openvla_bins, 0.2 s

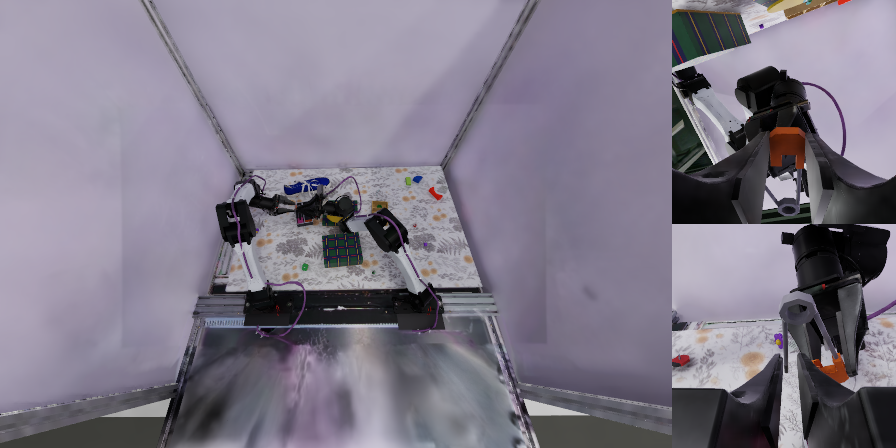R -158 -64 949, -97 -14 -20, 1 -84 54, 12. L -196 -75 1003, 88 18 44, 11 -98 18, 24. Camera 958, -2 -50 -86

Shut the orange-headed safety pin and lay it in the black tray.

125 127 127 128 129 128 36 128 128 128 128 128 128 0
